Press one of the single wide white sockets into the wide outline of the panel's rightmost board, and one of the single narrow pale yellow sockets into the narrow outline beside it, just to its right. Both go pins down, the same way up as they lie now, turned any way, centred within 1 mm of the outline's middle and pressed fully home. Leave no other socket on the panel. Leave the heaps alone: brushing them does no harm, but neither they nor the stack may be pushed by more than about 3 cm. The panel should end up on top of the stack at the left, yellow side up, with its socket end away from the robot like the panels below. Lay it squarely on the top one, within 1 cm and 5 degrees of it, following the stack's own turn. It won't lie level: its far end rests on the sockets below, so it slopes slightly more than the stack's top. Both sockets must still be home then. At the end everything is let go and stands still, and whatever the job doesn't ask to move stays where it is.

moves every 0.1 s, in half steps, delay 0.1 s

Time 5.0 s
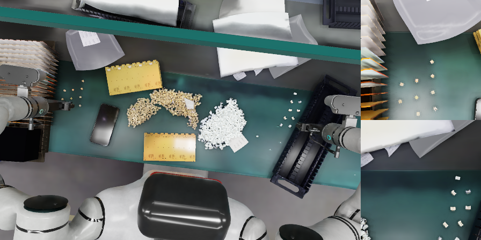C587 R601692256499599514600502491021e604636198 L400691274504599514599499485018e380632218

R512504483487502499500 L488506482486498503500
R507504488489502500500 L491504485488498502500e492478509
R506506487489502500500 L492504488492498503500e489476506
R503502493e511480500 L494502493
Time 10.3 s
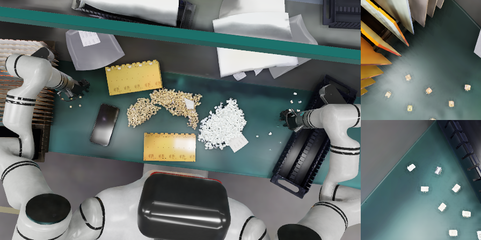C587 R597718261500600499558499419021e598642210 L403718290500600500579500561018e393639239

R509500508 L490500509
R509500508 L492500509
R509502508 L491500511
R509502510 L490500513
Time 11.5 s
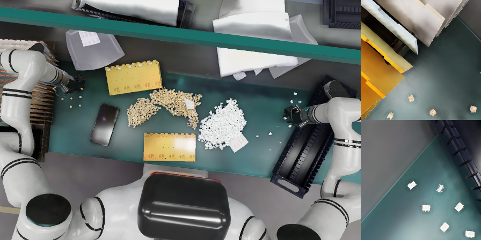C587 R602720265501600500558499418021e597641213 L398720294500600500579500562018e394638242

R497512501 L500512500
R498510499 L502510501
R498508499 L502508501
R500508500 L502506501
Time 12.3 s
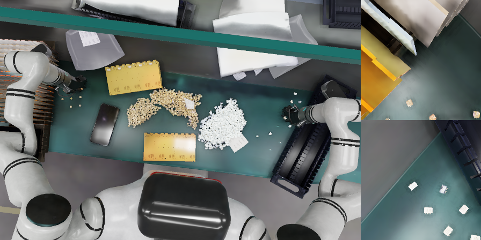C587 R602723265500600500558500419021e596642213 L399724295500600501579500561018e395639242

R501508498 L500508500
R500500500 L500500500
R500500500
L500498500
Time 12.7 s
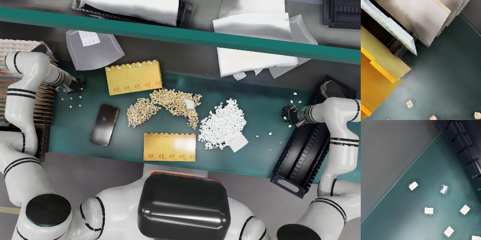C587 R602724265501600500558500419020e596642213 L398724295500600500579500562017e396639242

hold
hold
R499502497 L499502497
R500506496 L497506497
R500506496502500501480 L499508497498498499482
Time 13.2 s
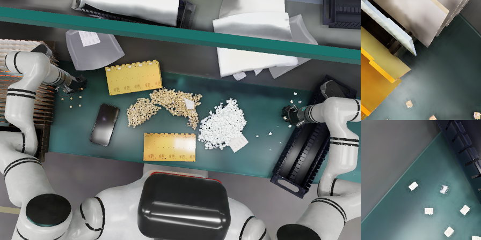C587 R602724265501600500558500419020e596642213 L398724294500600500579500561017e396639242

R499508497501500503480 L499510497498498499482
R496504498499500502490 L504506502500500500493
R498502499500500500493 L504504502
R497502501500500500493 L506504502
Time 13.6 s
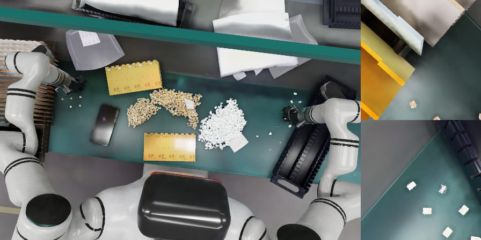C587 R602724265500600500558500419008e596642213 L398725294500600499578501562004e396639242

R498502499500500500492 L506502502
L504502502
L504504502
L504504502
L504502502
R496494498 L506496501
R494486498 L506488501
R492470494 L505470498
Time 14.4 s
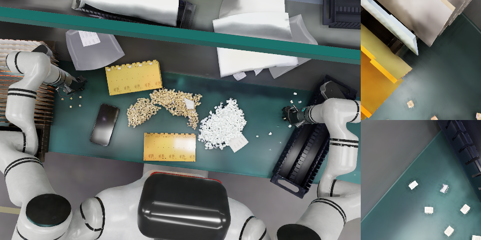C587 R601723265500600500559500419009e597642212 L399724294500600500579500562004e395639242

R492456494 L504456495
R481456489500490500492 L511454496500508500496
R470460485500482500492 L514456493500514500496
R454470476500474500492 L519460491500522500496
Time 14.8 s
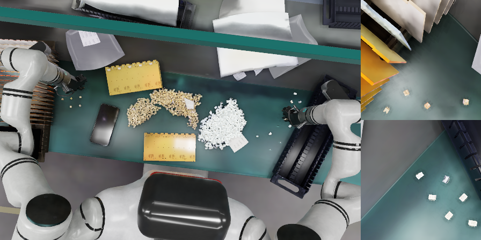C587 R596715263500600501564500423009e598641211 L402715293500600500582500557004e394637242

R445478472500468500492 L522466490500528500496
R439484469497466501492 L526470490499530502496
R437486470497464501492 L527470488499532502496
R437486470500464500492 L531470489500534500496
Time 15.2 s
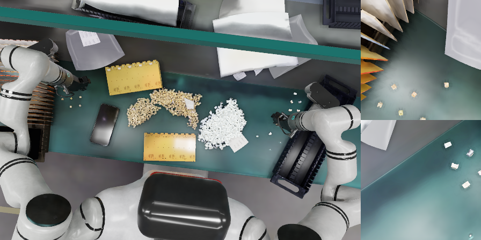C587 R584710258500600501581500441009e598642209 L408709291500600500593500538004e393635242

R437484470500464500492 L528470490500532500496
R437484470497464501492 L528470490500532500496
R436486472498464499492 L530470491499534502496
R437488475500464500492 L531472489499534502496
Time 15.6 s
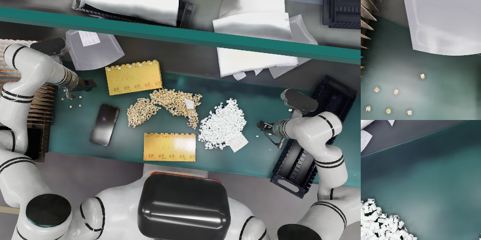C587 R571707252500600500593500464009e597643211 L415704289500600499599500514004e393634244

R437490475500462500492e501490522 L532474492502534501496
R439494475500462500492e501486527 L531480489502534501496
R443494480502462501492 L533484488500534500496
R442496479500464500492 L536492487499532502496
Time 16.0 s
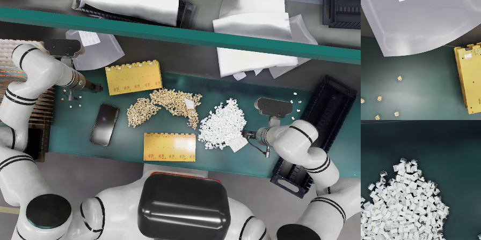C587 R558706247500600500600500491009e595642216 L422700287501600500599499489004e394633246

R439498475500464500492 L540496489499532502496
R437498479502462501492e483492545 L542498488500534500496
R440498478500462500492e482486551 L542498488500534500496
R446498483500464500492 L539498486500532500496e507488514
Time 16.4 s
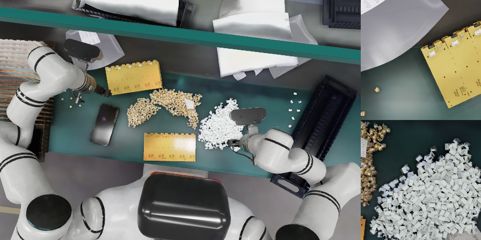C587 R545706241500600500598500518009e590643222 L431699284500600500594500466004e396632249

R451498483502470501492 L533498488500528500496e505486513
R463498486502478501492 L524496495500522500496
R469498491500482500492e482484536 L519496497500516500496
R475498493501484498492e486478537 L517498496500514500496
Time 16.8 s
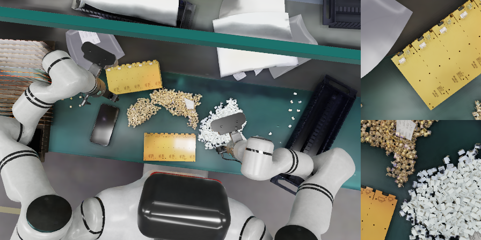C587 R536706238499600499594501534009e585643229 L436699283500600499587500451004e398631251

R482498496503486499492 L515498496500512500496
R485500495500488500492 L512498497500510500496
R485500495500490500492 L510498498500510500496
R489498495500494500492e494486519 L505500498502506501496
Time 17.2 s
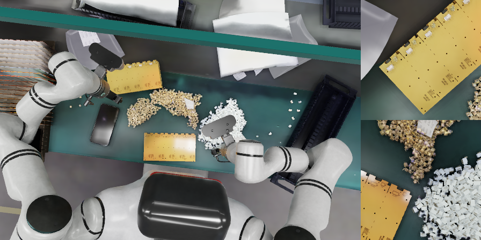C587 R533706237500600500591500542009e583640234 L439699282500600499583499444004e399631252

R491498496500494500492e496482520 L506500496502506501496
R492498499501492498492 L508500497500508500496e499488506
R488500497501492498492 L508498497500508500496e499486508
R493500497 L503496503
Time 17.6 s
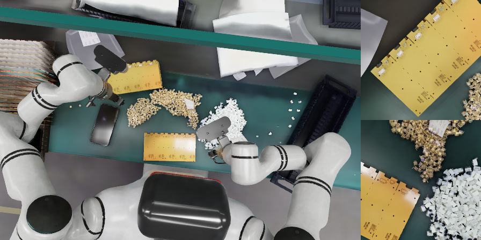C587 R531706235500600500588500547009e581639237 L441699281501600500580499440004e399631252

hold
hold
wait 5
R492502503
R483502508
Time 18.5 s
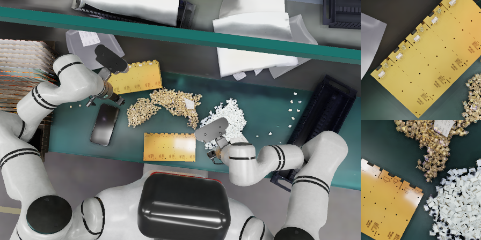C587 R530706236501600500588499547009e579639238 L441699281500600500580500440004e399630253

R468506514
R454508519
R439512524501498503492
R432514525
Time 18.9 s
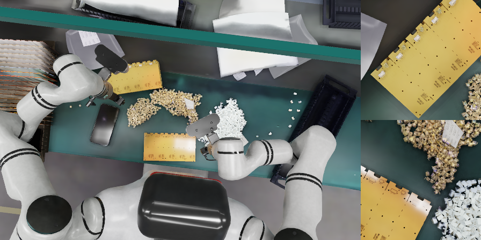C587 R522708240501600500588499547009e572640241 L441699281500600500580500440004e399630253

R457510514
R457512514499496502492
R447518523e453494519
R444520519
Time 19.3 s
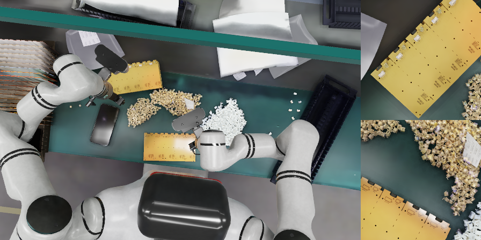C587 R512711244500600500588500548009e564640244 L441699281500600500580500440004e399630253

R457522514
R475524507
R488522503
R496522500e498494504
